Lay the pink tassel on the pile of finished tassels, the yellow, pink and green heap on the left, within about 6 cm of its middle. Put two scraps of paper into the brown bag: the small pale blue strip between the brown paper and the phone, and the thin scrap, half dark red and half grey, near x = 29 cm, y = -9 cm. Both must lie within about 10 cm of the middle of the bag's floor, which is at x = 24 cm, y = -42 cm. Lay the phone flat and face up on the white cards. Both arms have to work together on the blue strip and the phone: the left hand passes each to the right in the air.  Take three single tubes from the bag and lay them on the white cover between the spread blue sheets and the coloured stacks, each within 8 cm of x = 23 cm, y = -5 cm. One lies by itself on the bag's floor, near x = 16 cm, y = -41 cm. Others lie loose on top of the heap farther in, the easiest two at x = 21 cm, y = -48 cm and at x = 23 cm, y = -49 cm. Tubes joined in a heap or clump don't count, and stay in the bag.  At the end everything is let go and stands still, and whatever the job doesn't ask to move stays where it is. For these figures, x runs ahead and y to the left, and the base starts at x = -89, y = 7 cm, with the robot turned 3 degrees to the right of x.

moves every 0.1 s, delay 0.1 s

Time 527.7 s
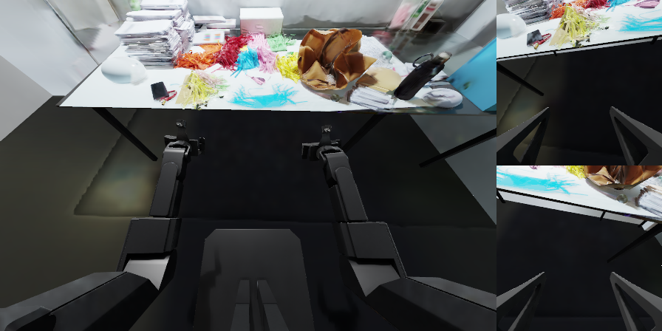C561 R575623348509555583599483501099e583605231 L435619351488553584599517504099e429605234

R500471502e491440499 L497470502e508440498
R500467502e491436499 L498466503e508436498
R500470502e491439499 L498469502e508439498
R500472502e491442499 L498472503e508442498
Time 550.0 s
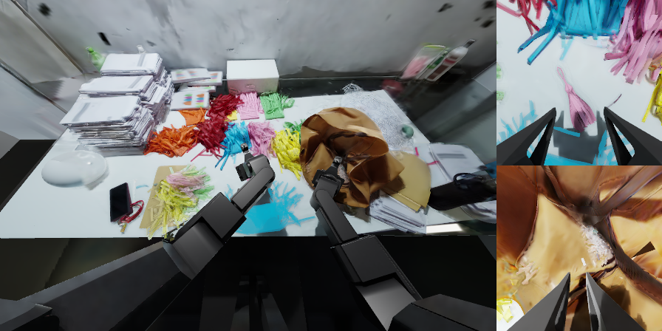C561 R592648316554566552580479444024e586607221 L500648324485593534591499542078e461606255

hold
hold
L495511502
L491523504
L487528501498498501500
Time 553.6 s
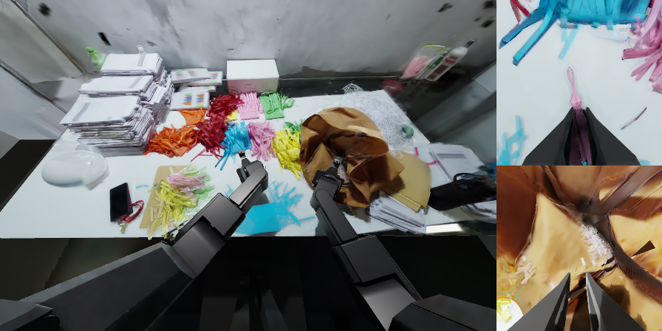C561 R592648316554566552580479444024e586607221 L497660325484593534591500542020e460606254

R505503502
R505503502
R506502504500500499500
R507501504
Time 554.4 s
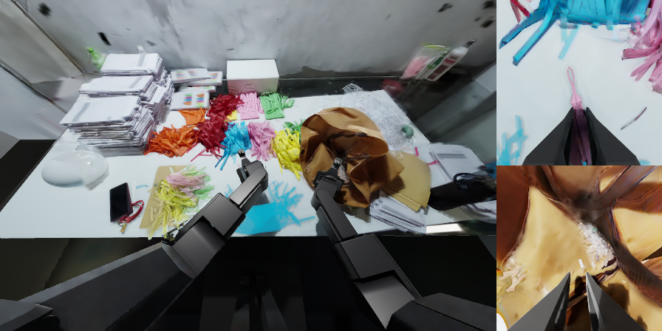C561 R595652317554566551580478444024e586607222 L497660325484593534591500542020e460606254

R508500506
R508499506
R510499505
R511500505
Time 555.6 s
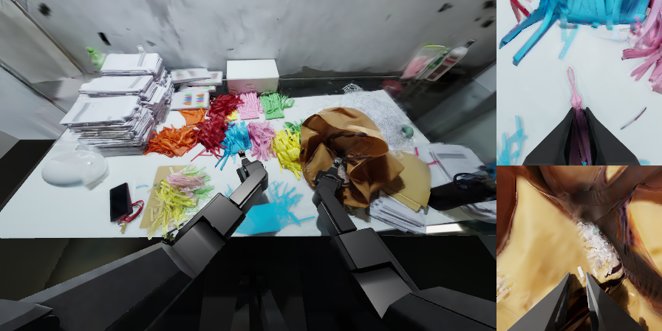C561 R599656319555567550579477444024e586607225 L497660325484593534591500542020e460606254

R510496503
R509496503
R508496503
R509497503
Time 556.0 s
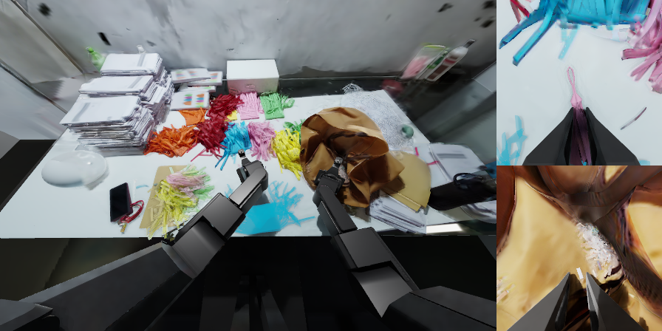C561 R600656320555567550579477444024e586607225 L497660325484593534591500542020e460606254

R507499502
R503502501
R500503501
R499504500
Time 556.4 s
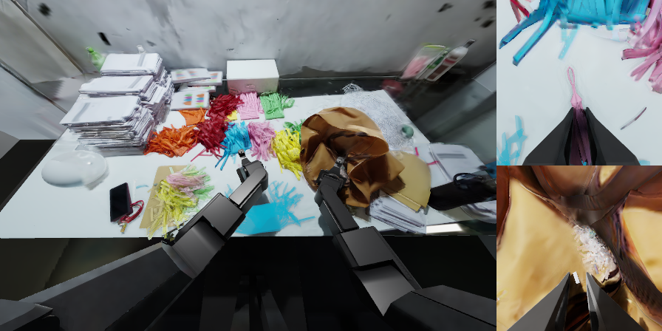C561 R602656320556566550579476444024e588606226 L497660325484593534591500542020e460606254

R498506500
R500500500500500500500
R500500500
hold
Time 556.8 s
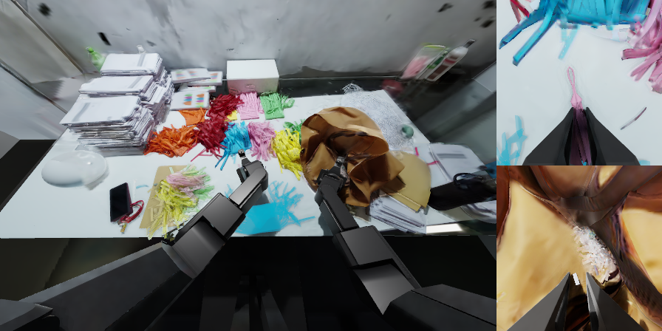C561 R603656321556565551579476444024e588606226 L497660325484593534591500542020e460606254

hold
R499501499
R499503499
R499503500500500500495
R498504499500500500495
R498504499500500501494
R497503499500500501494
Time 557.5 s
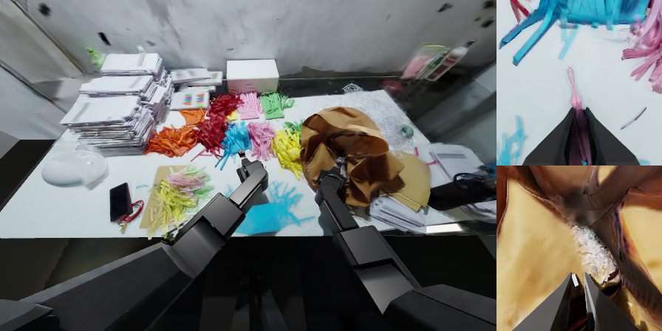C561 R603657321557564551579475444018e588606226 L497660325484593534591500542020e460606254

R497503499499500501494
R497502499499500501495
R497500500500500500495
R497500500500500500495
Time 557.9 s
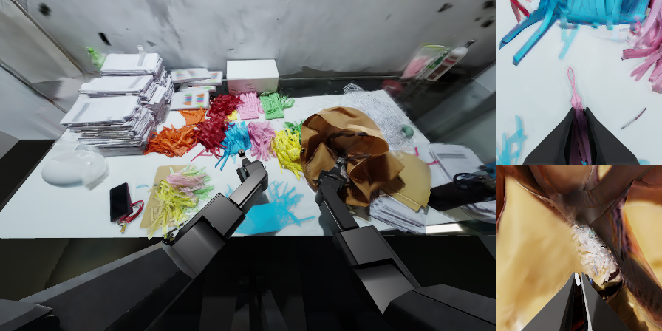C561 R603658321557565551579475444008e588606226 L497660325484593534591500542020e460606254

R496500500500500501495
R496500501500500501495
R497500501
R497500501
R497500500500500500507
R498500500
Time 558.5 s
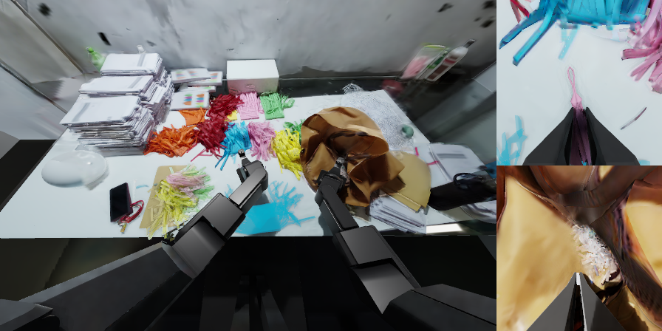C561 R603658321556565551579476444004e587606227 L497660325484593534591500542020e460606254

hold
hold
hold
R492488499 L496486499502499501500
R485476499 L492473498504497502500
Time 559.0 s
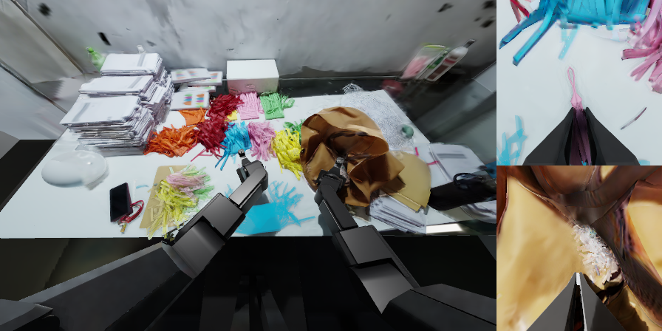C561 R603658321557565550578475443005e587607227 L496659325483593534590500543020e460606254

R465465503501493504500 L487457498508497503500
R451461504501489507500 L481450496509496505500
R445468501499485508500 L471452493510497504500
R442477501498482510500 L465457492509497503500
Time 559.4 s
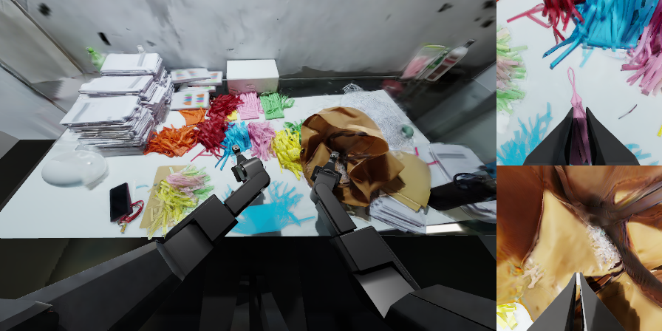C561 R588648321548571551584479451005e587607227 L490644321475589539587502550020e453606254

R443482501499484508500 L453469489508497503500e469507468
R443485500498486507500 L450483483506498502500e473510452
R440491501498489506500 L447498469502495498500
R435492504500491506500e467508507 L443498475502498501500
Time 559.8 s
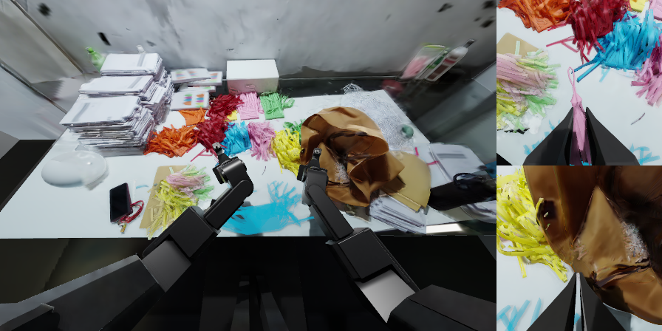C561 R566645321529579554594486470004e584607228 L472634316470583547585500553020e441608244

R434493507501493506500e461508510 L437494482504497502500e462496458
R436497506500494505500 L442493481504497501500e470496452
R439501504499494503500 L448501470501496498500
R441502504498495503500 L443497476503498502500
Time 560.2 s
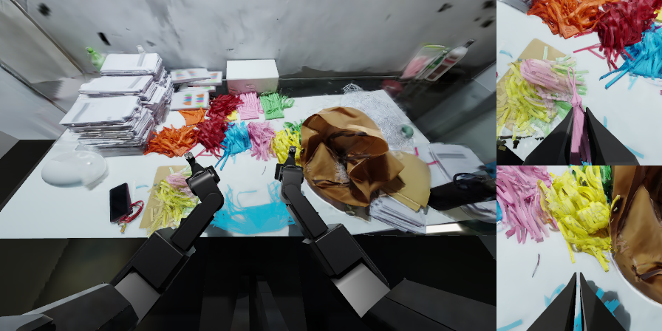C561 R540644323518581556598493479004e570611231 L450634307468581549583499556020e426607228

R440502503498495503500 L436492481504497504500
R440502504499495503500 L443495479503497502500
R440503503499494503500 L456508481502498501500e483486461
R441503503498494502500e470494523 L464519485e496492465
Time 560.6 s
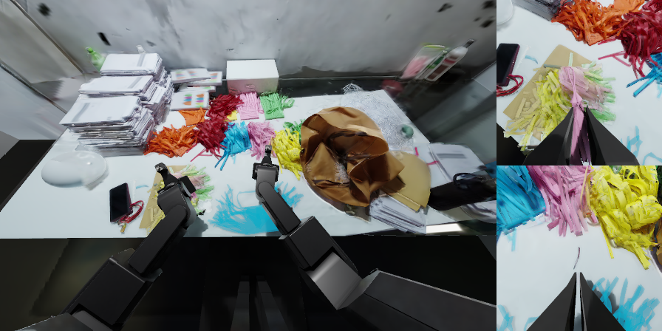C561 R516645324510583555599498486004e555611237 L428634300464577552582499557019e412600214

R453510502499496501500e478493522 L481530490
R464518504500496500500 L492536494498497500500
R480528498 L501534496497497499500
R489532495 L499528494497498499500
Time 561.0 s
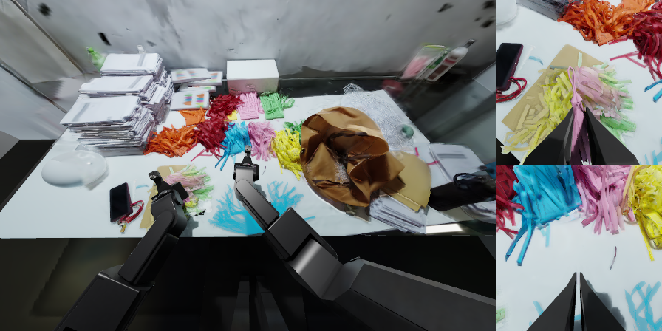C561 R497649325504583555600500491004e545609244 L422642298463575555582499557019e412599206

R498524497e501497509 L497516496498499499536
R502518498e506497512 L496510494497498500536
R504505505502498497516 L499507496498498499524
R511503503501500498516 L500506497498499499505
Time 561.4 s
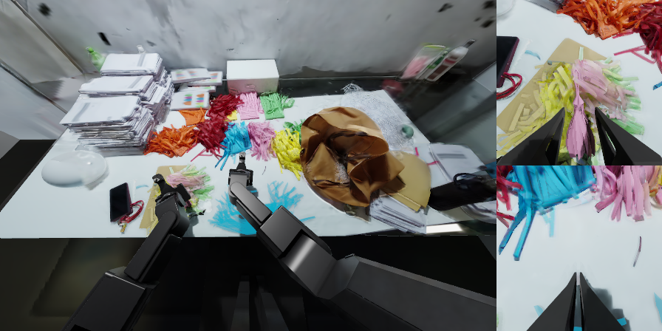C561 R492657324503584554600502492007e542608246 L421646298463576554582499558051e414600205

R512503501500501498510 L500505497
R511503501 L500505498
R510502501 L500504498
R510502501 L501502499
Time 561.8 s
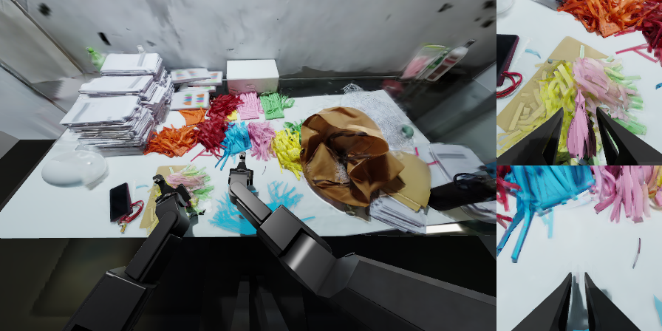C561 R493658324504584554600501492019e542608247 L421647297463576553581500558054e415600205

R509490501
R506476501
R513469506495505503500 L498486502
R523471509488511506500 L496472504
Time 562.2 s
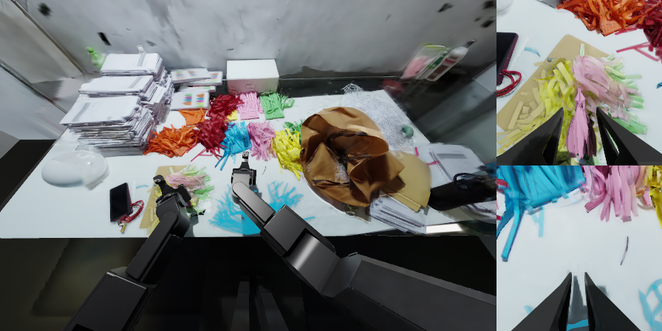C561 R497656322507587548599498489019e545608248 L422648296463578551581500559054e413600205

R535481517488514505500e521491530 L488459513500512503500
R539492518487515505500e523490531 L481454519498522505500
R537499513487512502500 L473465517496525507500
R530503508487511503500 L478478515495526506500
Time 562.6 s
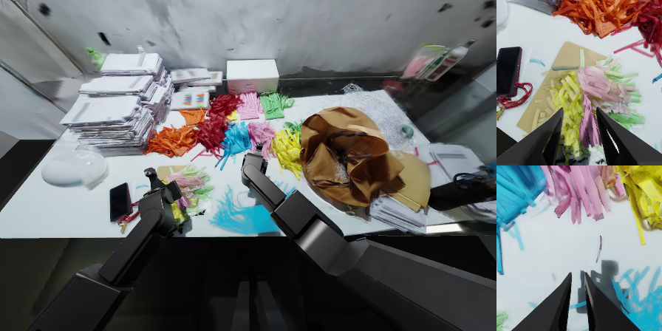C561 R509650326507596528596502471019e552605257 L416639298471581550590505544054e401592208

R522505504489508503500 L477489510494525506500
R521503505492507501500 L474494508493525506500
R513501503496505500500e513492515 L468498506492523508500
R505500502e512492513 L467501506491523508500
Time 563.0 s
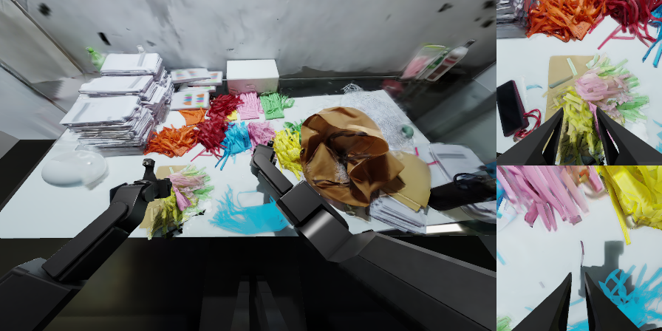C561 R516652327504599512592501460019e556603262 L411636302488585551599511505054e384576212

R505498504501498497500 L470502506491523507500
L468500509492523508500
L470502507491523507500
L469503506491523507500
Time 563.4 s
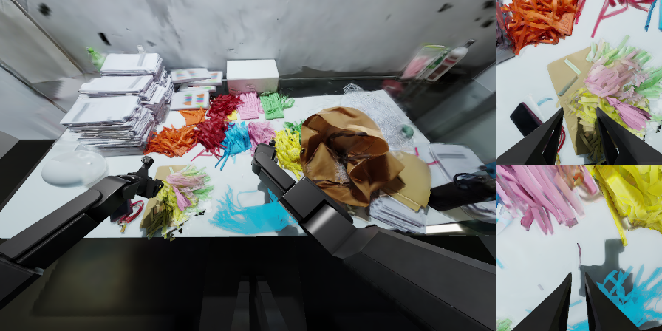C561 R518652328506599513591500459019e558601265 L403637304499590543593516468054e374562219

Re508494509 L468503506491523507496
Re509493511 L466503507491523508500
R504497504502499498500 L465504508491522508500
R500499500 L465504507491521507500
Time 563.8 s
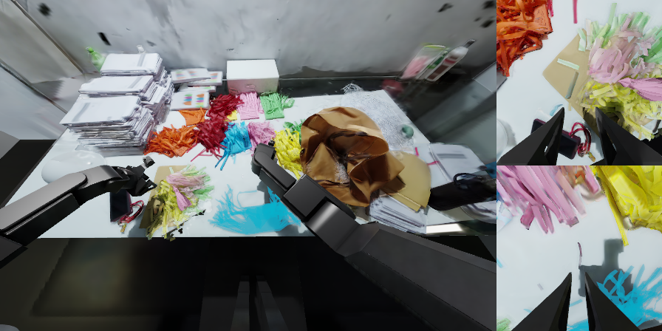C561 R518652328506599512592499460019e560600267 L396640306508595530574515434050e371554229

R498500497 L465507507492522507500
R497499498e506494508 L466509507492522507500
R497500498e507493509 L470514507491520506500
R503496504502498498500 L477519507491521505500
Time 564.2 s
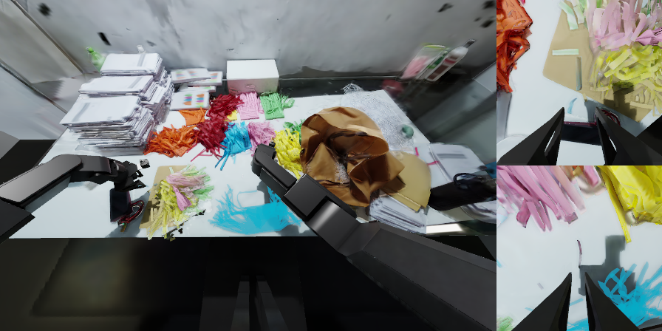C561 R517653326505599511591500459019e561600268 L384642308507598516544511411050e372552240

R501495503 L481521506491518504500
L481520505492515504500
L484517503494512504500
L489513501495508503500
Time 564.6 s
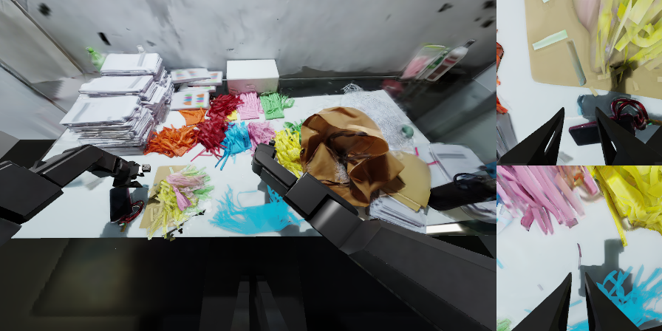C561 R518652328506599512592500460019e562599269 L377651311506600504518503402050e377554253

Re504495507 L492507499497504503500
Re504495506 L495501500
R502498503 L496498499
L496498500
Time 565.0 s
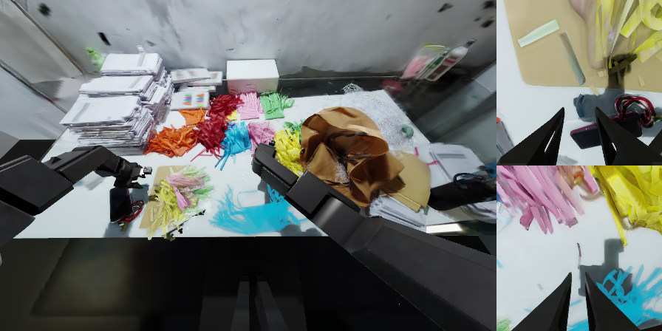C561 R518652328506599512592499460019e563598271 L376654311505600500513500401050e379555258

R498501498 L496498500
R498500498 L497498500
R498501498 L498498500
L498499499
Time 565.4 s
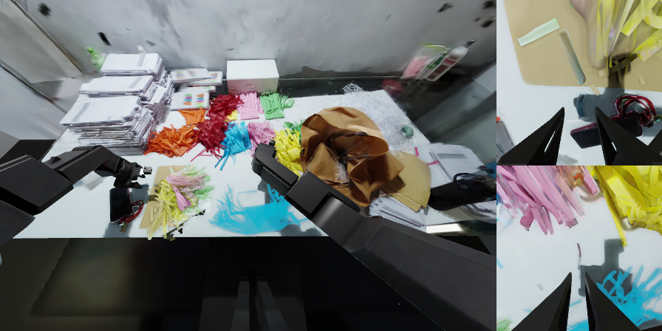C561 R518652328506599512592500460019e563598271 L376654311504600500513500401050e379555258

hold
hold
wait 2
R500502501
R501504502
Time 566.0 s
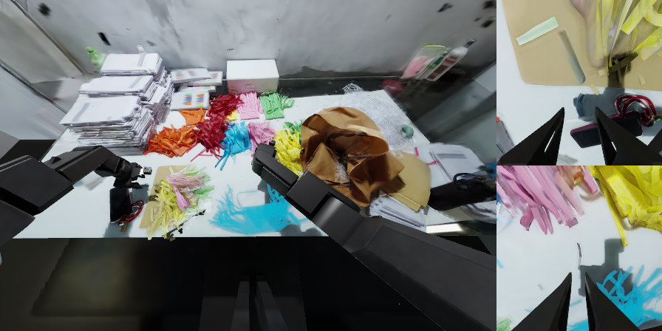C561 R518652328506599512592500460019e563598271 L375654311504600500513500401050e379555258

R503505501
R503506501
R502508501
R501507500499500500500
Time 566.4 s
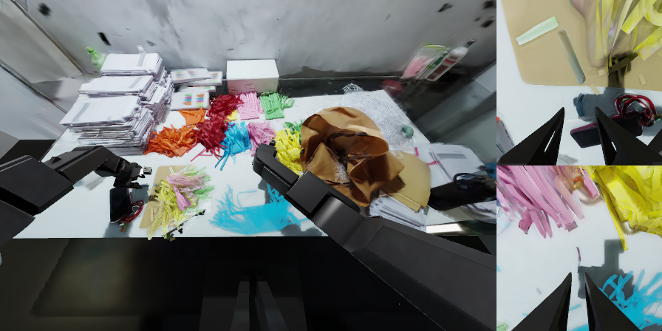C561 R519654329506599513592500460019e563598271 L375654311504600500513500401050e379555258

R499507499e500498502
R498507500e500497503
R502505501
R503504504500499499500
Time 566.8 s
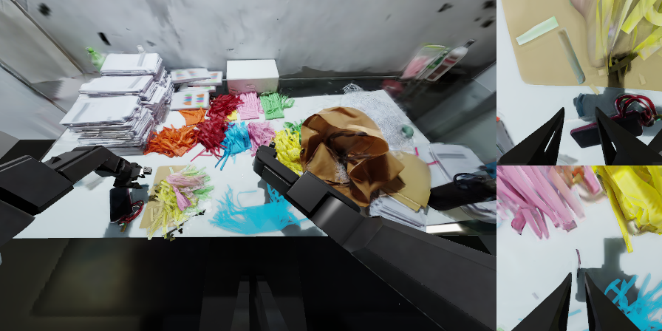C561 R519657329505599513592500460019e563598271 L375654311504600500513500401050e379555258

R503505504
R503505503
R502505502
R502505503
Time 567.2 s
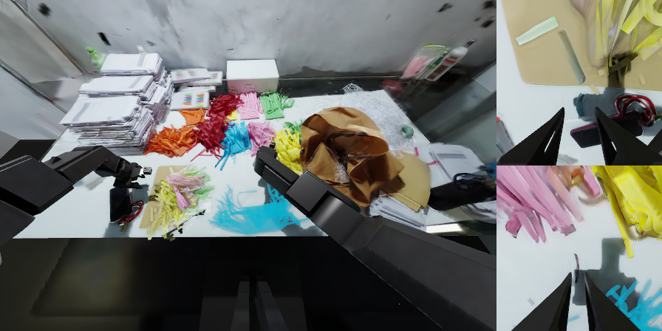C561 R520659330506599513592499462019e563598271 L375654311504600500513500401050e379555258

R500504502499500501500
R498502501
R497500501
R497499501
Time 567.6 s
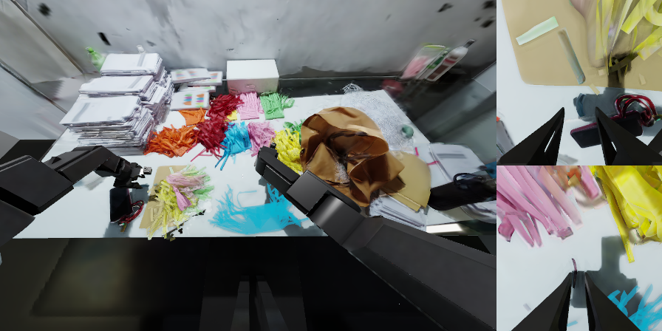C561 R521660330506599513592499462019e563598271 L375654311504600500513500401050e379555258

R497499500
R496500501
R497502500
R498503500
R500504500
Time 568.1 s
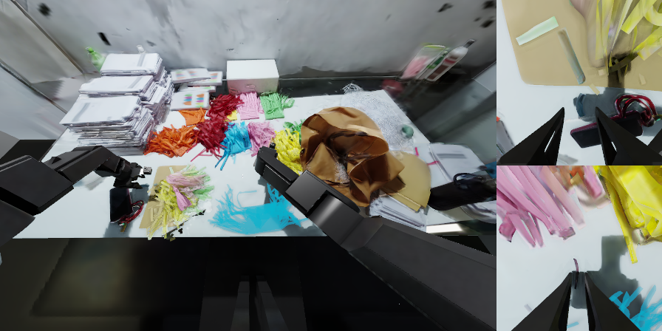C561 R521661331506599513593500462019e562598271 L375654311504600500513500401050e379555258

R500505499
R499504498
R498505497
R500500500
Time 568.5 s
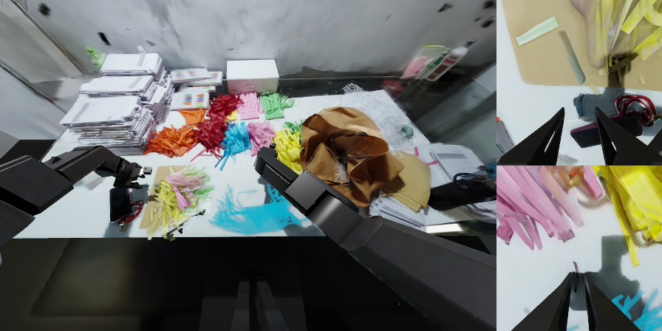C561 R521662331505599513592500462020e562598271 L375654311504600500513500401050e379555258

R500500500500500500500
hold
hold
R500502498
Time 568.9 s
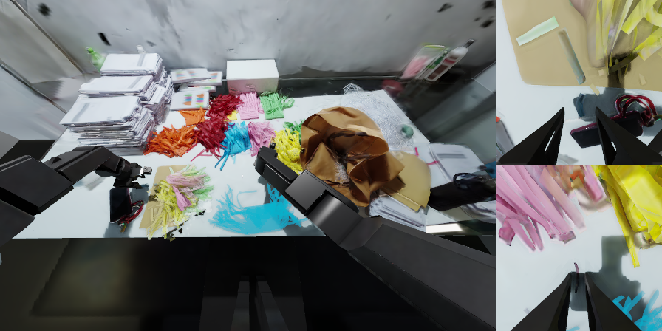C561 R521661332505599514592500462020e562598271 L375654311504600500513500401050e379555258

R500503499
R500503498499500500495
R500502498500500500495
R500503497499500500494
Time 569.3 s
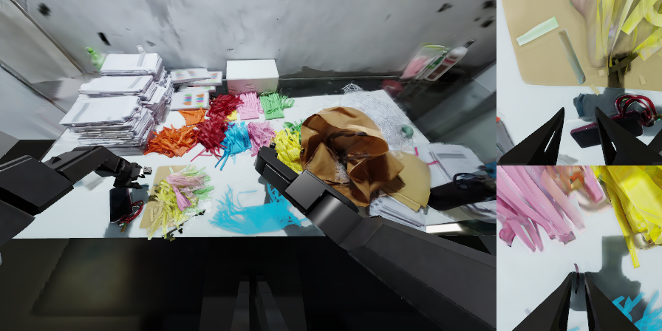C561 R521662332505599514592501462017e562598271 L375654311504600500513500401050e379555258

R500502498500500500494
R499501498500500500495
R499501498499500500495
R499501498499500500495
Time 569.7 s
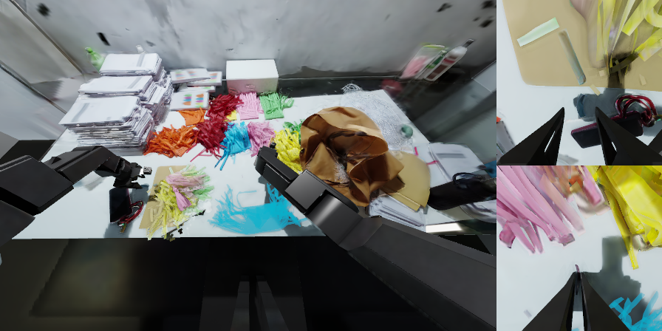C561 R521662332505599514592501461008e562598271 L375654311504600500513500401050e379555258

R499501499500499500495
R499501499500499500495
R499501498499500500495
R499501498499500500507
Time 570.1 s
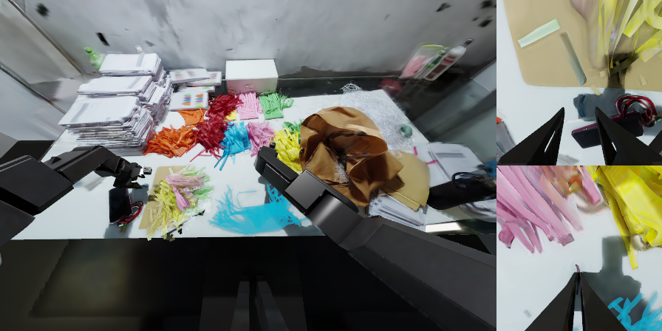C561 R521662332505599514592501462006e562598271 L375654311504600500513500401050e379555258

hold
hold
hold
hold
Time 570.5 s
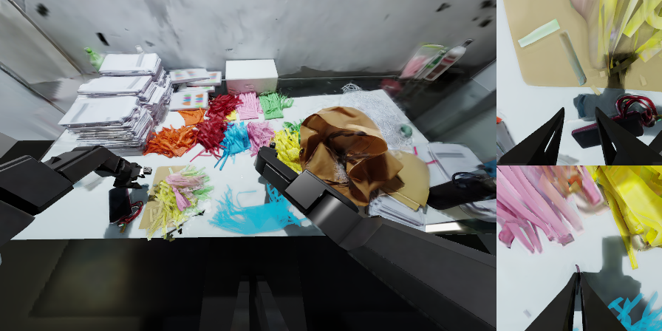C561 R521662332505599514592501462006e562598271 L375654311504600500513500401050e379555258

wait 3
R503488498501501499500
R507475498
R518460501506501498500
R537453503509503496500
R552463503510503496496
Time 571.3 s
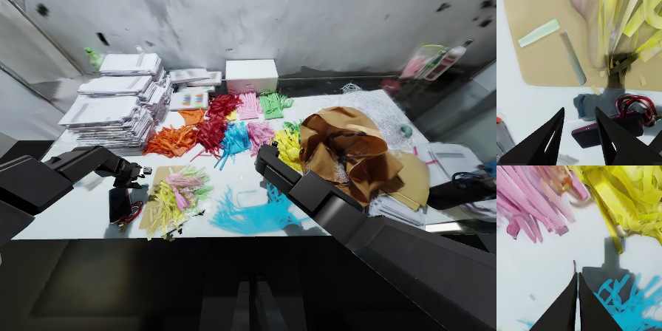C561 R524653329507599513591499458002e567597271 L375654311504600500513500401050e379555258

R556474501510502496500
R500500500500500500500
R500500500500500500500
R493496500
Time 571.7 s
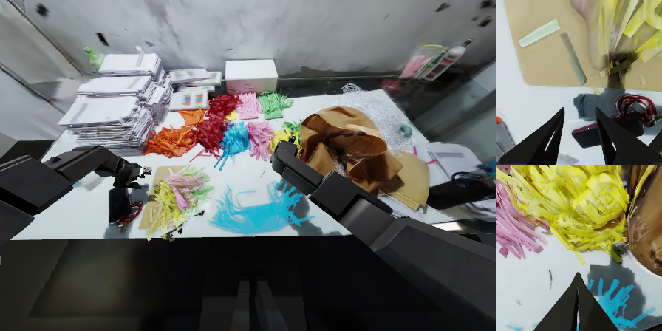C561 R537647330512597519589498455000e579595270 L375654311504600500513500401050e379555258

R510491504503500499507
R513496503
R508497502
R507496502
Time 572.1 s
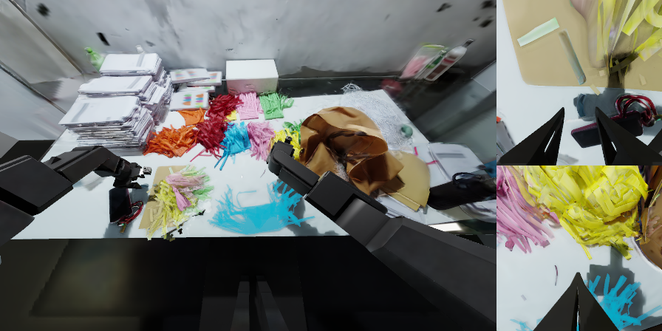C561 R535647329511598519590499456000e577595270 L375654311504600500513500401050e379555258

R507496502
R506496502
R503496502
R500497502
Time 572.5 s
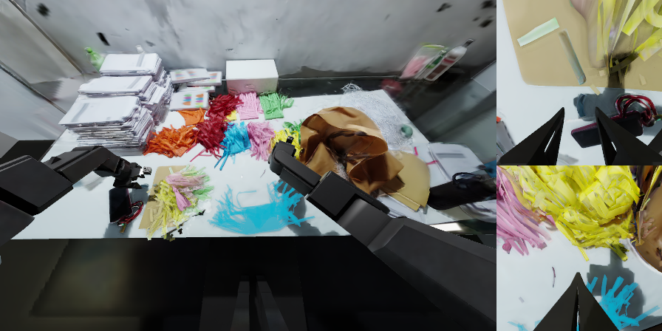C561 R537647330512597520589498455000e578595270 L375654311504600500513500401050e379555258

R500498501
R500498501
R488503497499502501514
R477507494498504502509
R464512490496505503514
